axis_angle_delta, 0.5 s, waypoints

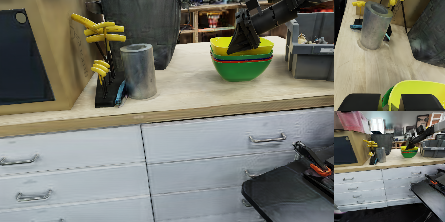R 400 120 121, 61 65 -45, 79 -50 35, 2. Camera -184 577 316, 82 -32 -48, -40 -91 -7

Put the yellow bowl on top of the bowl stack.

position: 0.1 -0.3 0.3; rotation: 0.53 -0.85 -0.04 0.8; gripper: 0.0
